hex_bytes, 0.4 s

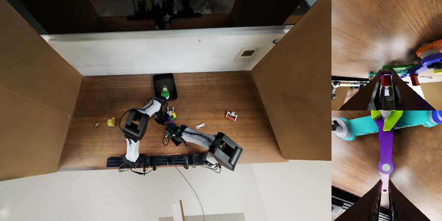R 83 890 113, 3 100 -3, 78 0 63, 13. L -10 882 231, 32 87 -39, 77 0 63, 21. Camera 910, -1 93 37, 100 1 0

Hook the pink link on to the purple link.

8068038037FF802800FFF8048087FB7F68037F8FFF
